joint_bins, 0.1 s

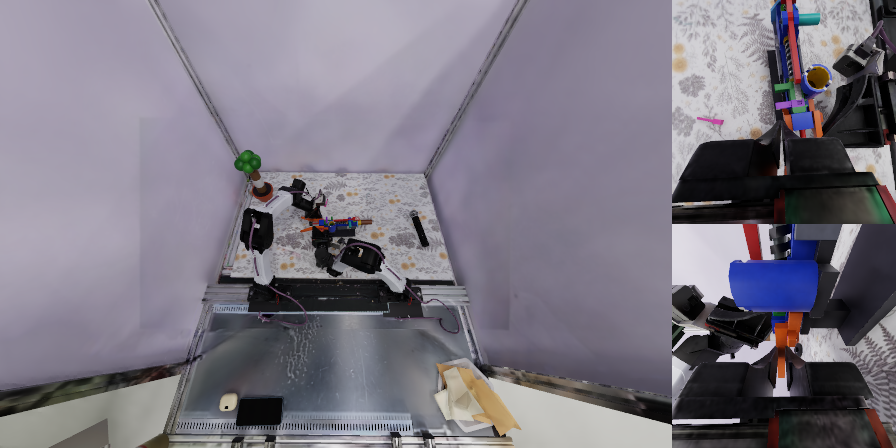R joints 70 132 57 75 68 90, 302 103 92, 100 4 1, 1 0 -100, 13. L joints -17 115 88 -48 53 66, 367 78 101, -7 -81 -58, -100 4 7, 0. Camera -175 -4 972, 50 0 -87, 1 -100 0

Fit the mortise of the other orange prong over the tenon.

127 128 129 128 127 128 0 128 128 128 128 128 128 0
